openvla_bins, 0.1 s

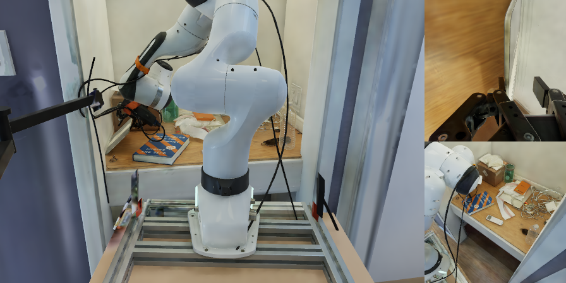R -364 -64 1311, -57 61 55, -82 -51 -28, 41. Camera 506, 0 -93 -36

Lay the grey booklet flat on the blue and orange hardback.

128 128 129 123 121 127 45
